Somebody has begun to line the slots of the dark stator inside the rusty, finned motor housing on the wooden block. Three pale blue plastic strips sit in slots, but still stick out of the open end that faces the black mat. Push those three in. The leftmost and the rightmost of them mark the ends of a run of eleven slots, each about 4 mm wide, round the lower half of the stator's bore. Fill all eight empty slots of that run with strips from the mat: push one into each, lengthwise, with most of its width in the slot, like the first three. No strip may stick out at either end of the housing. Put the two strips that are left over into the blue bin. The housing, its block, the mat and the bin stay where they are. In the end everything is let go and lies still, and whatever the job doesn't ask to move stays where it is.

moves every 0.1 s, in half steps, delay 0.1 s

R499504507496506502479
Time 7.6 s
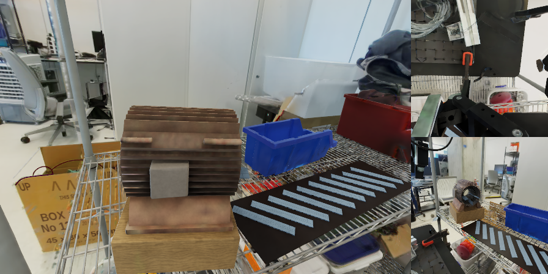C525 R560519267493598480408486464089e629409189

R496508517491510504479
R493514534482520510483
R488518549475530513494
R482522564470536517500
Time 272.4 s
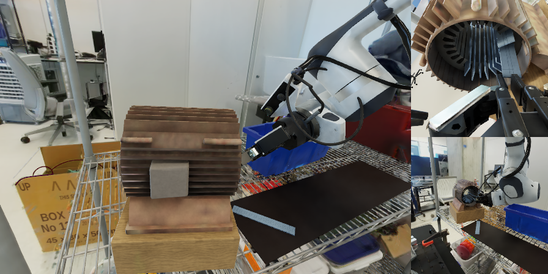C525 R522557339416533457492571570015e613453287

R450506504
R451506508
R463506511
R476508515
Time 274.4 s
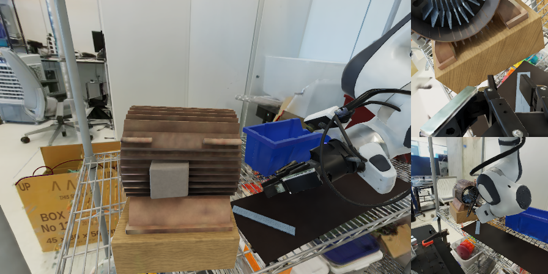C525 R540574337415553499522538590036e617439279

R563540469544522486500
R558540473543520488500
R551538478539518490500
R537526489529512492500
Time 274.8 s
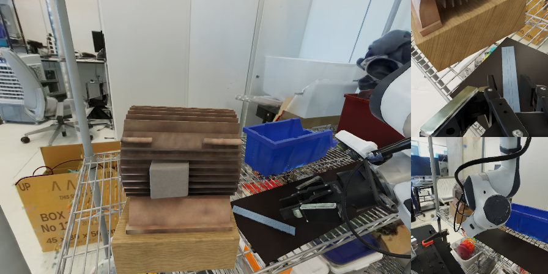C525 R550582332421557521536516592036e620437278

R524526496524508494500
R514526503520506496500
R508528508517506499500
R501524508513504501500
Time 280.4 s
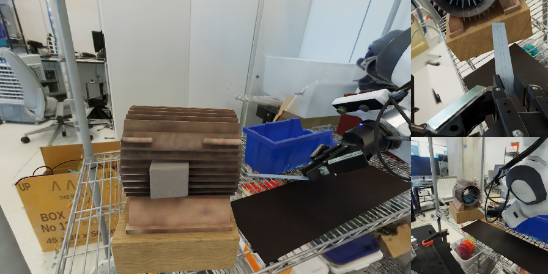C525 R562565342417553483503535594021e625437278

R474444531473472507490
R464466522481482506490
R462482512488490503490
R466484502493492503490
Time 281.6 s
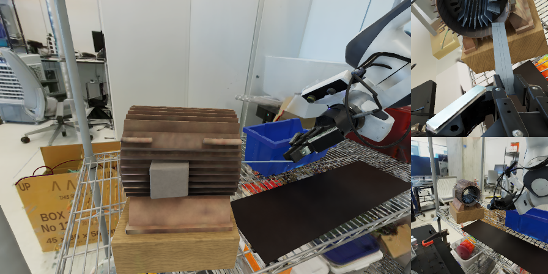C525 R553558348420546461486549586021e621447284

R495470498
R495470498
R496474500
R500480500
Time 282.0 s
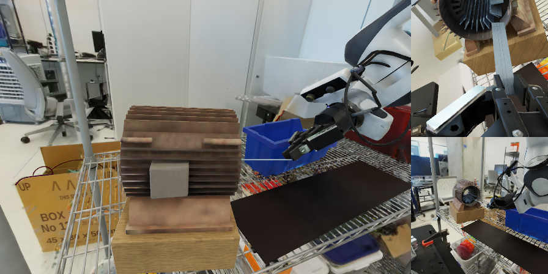C525 R552557348420545460485550585021e621447285

R504488498
R506494498
R503496497
hold
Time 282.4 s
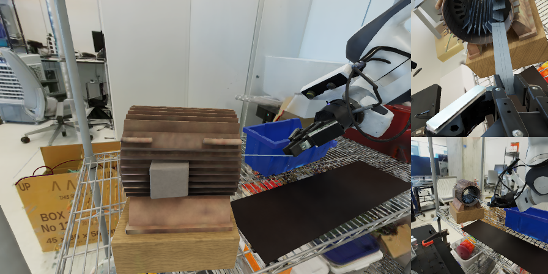C525 R552555348420544459484550585021e622447284

R498500496
R498500496
hold
hold
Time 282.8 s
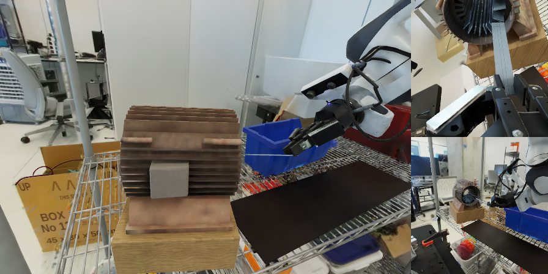C525 R552555348420544459484550585022e622447284

hold
R492502497
R482502499
R473502498
R468504501502498499490
R465506504
R465508509
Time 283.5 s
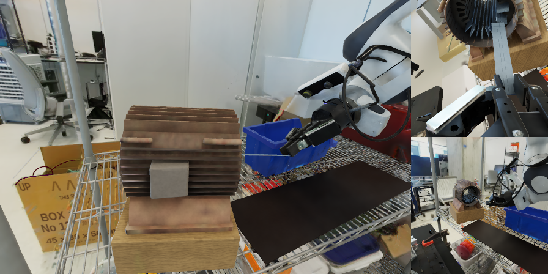C525 R549554347420543458483551584022e621447284

R466510512
R470510515
R477508517
R477508518
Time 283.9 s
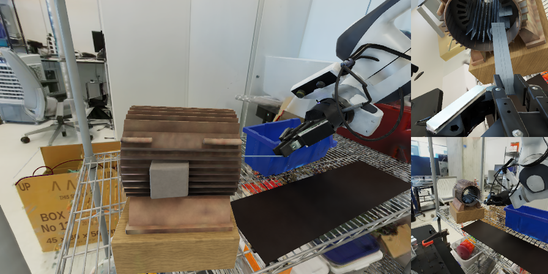C525 R546554346421544457482551584022e620447284

R477508518
R477508518
R476508519
R473508518
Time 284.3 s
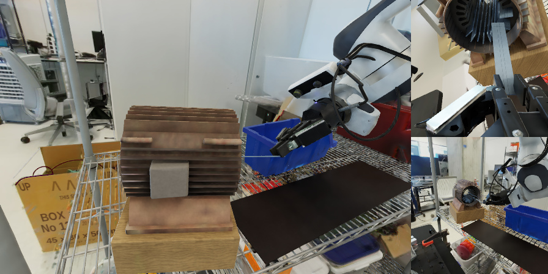C525 R544554345421544457482551584022e619447284

R476508519
R478508520
R483508520502506504490
R485508522502506504490
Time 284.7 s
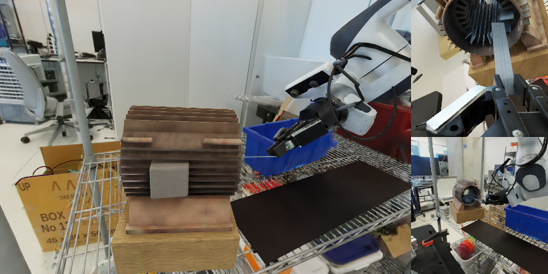C525 R542554345422544456482551584022e618447284

R488508523502506504490
R490508522
R490510517
R492510512
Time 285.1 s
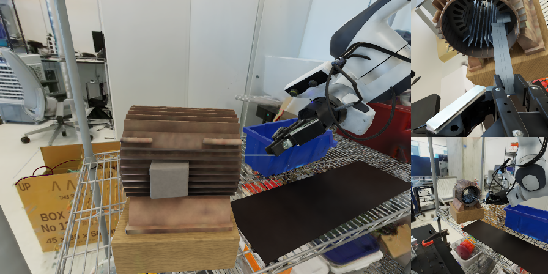C525 R541554347421544458483550585022e618448285

R494508507
R497504503
hold
hold
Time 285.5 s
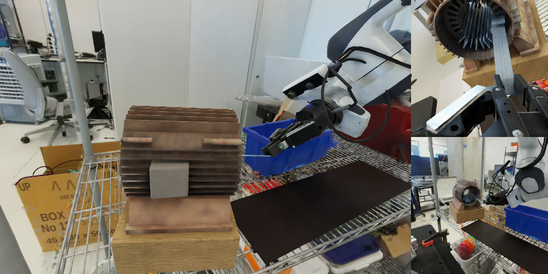C525 R540555348420543459484550585022e618449285

hold
R504498498
R503498497
R503498497
R503498497
R503498497
R503498497
R503498497
R498500496
R495500493
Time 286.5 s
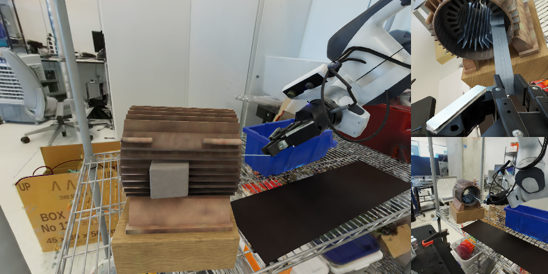C525 R540555348420543459483550585022e618450286

R493500494
R493500494
R494500496
R494500496
R490500498
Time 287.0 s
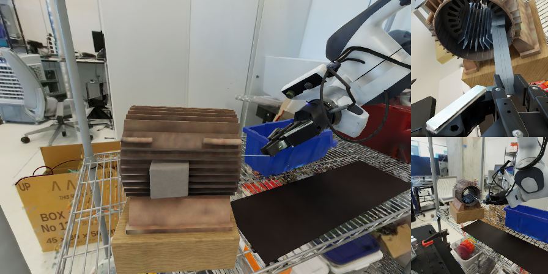C525 R539555348420543458483550585022e617450286

R486500497
R486500497
R490500498
R494500501
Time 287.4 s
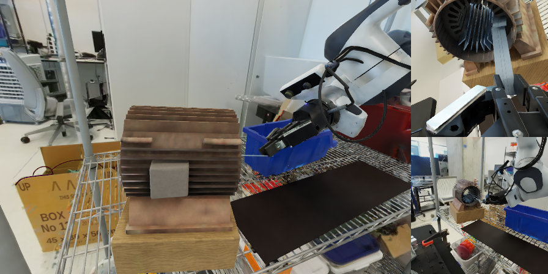C525 R538555347420543458482550585022e617450286

R496500502
hold
hold
hold
hold
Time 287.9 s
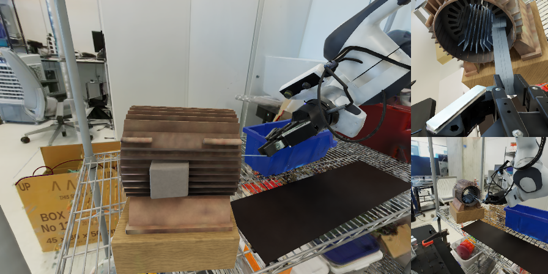C525 R538555348420543458483550585022e617450286

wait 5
R494498496
R488494497
R481494495499502498490
R478492494
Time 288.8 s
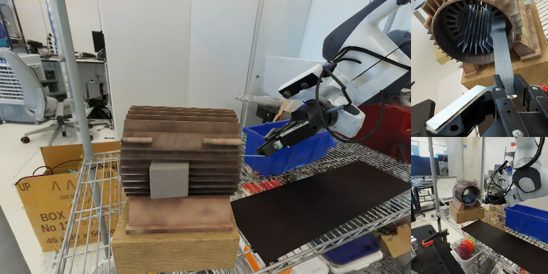C525 R537555347420543459483550585022e616449285

R475492491498504496490
R473492492
R472492490
R470494491498504496490
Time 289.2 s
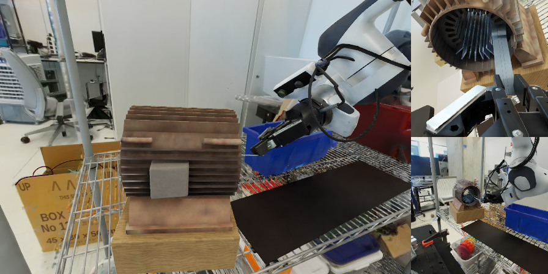C525 R532555347420544460485550585022e615449285

R470494491498504496490
R468494492500504496490
R466494491500504496490
R466494491500506496490
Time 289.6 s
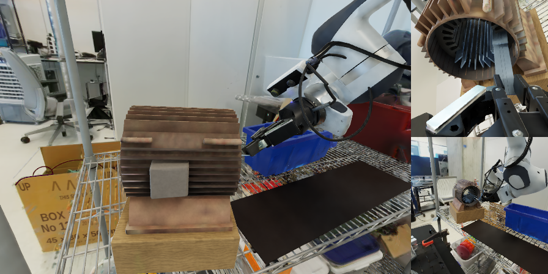C525 R527555346420545461487550586022e612447284

R470494491498504496490
R475496493
R481496495499504498490
R484496498
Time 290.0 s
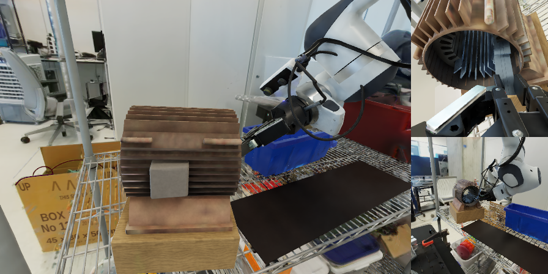C525 R522554345420546463489550586022e610446283

R483496496
R483496496499502498490
R483496496
R488496498
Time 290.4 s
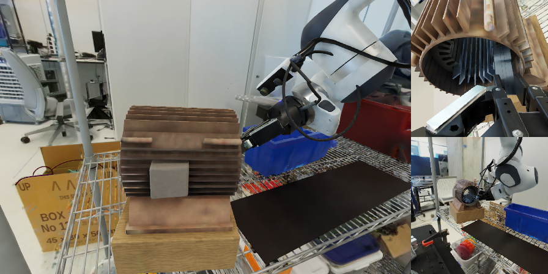C525 R520554344419546464490550586022e609446283

R495496498
hold
hold
hold
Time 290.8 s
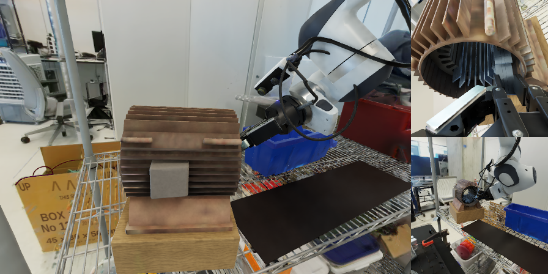C525 R519554344419547464491550586022e609446283

hold
hold
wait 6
R501500502500502500514
R501500502500502500514
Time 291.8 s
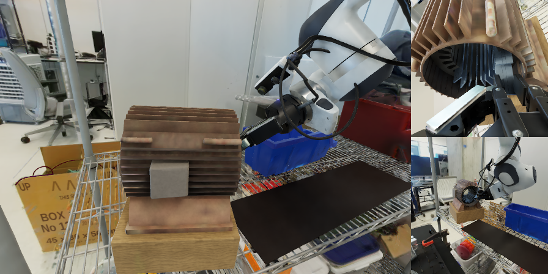C525 R519554344419547464491551586021e609446283

R500500500500500500514
R500500500500500500507
hold
hold
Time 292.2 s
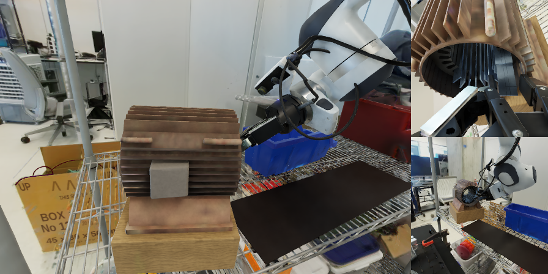C525 R519554344419547464491551586036e609446283

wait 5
R508502499
R514504498501502502500
R525508498500504504500
R533510497501504506500
R539512494502504510500
R538512492503504512500
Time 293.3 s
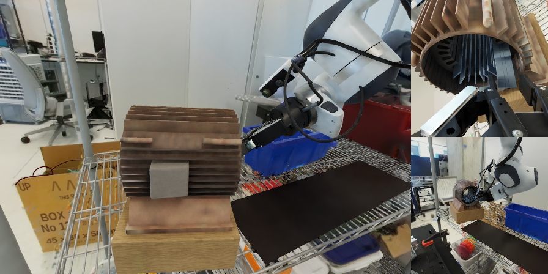C525 R522555344418546466493552585036e610445283

R528506490502502510500
R519500490501500508500
R509492490502498506479
R500488489502496506479
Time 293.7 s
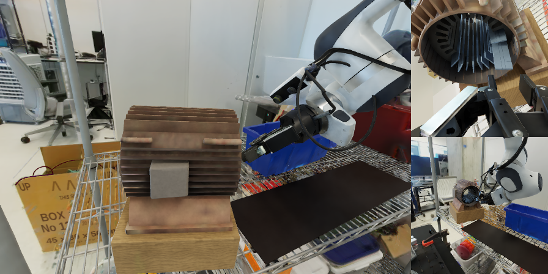C525 R527557344416544468495552585034e613445283

R485488489504496505483
R472490490502496506493
R460492489502496506500
R453496492504496505500
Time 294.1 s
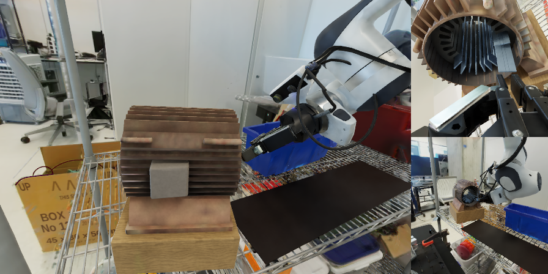C525 R525556343416543468494552585015e613445283

R449500493
R449502498
R448504500
R450506504
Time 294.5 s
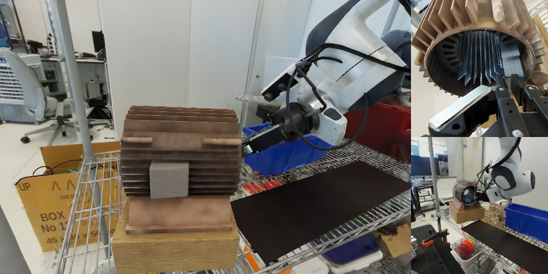C525 R520555341416542467492552585015e611445282

R462506508
R474506511
R484506513
R489506515
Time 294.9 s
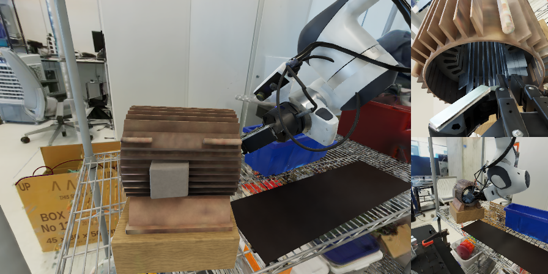C525 R515555339416543467492551586015e609445282

R513504516
R539504514
R564492518498500501540
R586476522499498503540
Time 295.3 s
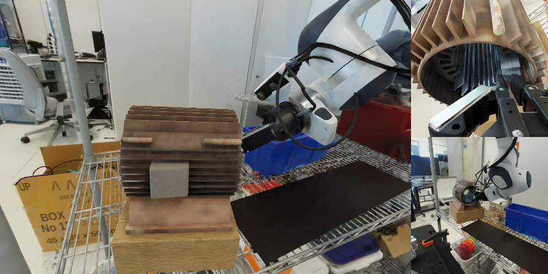C525 R516555342416543468493550586016e609445283

R591466520499496503540
R573468508501494502540
R581448516502492499540
R593430523502492499532
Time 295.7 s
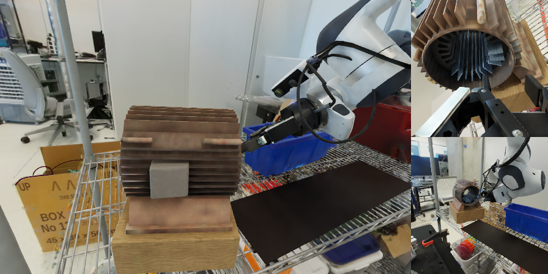C525 R527553347414541470494551586053e614445283

R575438518501492497522
R555454507499494498512
R529476492498494496500
R513492479497492497500
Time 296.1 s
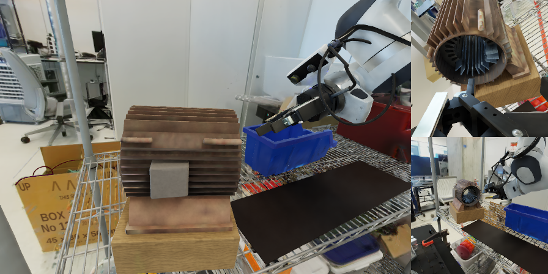C525 R536545353414541470494549587080e618442281

R508498477497492497500
R508498477497492497500
R508498483498494496500
R507498491
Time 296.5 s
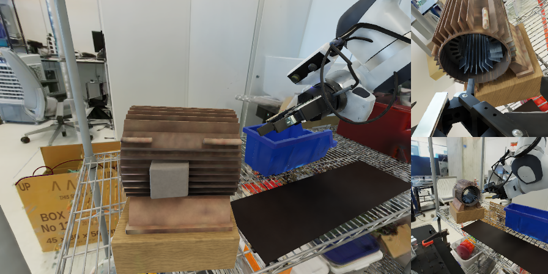C525 R537545351415541468492550586080e618442281

R507496495
R503496497
R502496499
hold
